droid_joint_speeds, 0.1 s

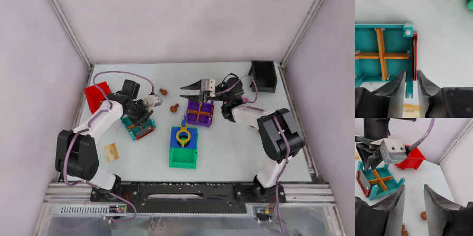R joints 24 103 57 60 -63 -14, 355 13 261, 4 99 11, 88 -9 46, 26. L joints -15 88 63 -45 15 37, 296 198 113, 26 -35 -90, -82 -58 -1, 15. Camera -174 13 968, 50 3 -87, 1 -100 -3

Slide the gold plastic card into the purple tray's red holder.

[0.00, 0.00, 0.00, 0.00, 0.00, 0.00, 0.69, 0.21, -0.65, -0.50, -0.06, -0.30, -0.88, 0.69]
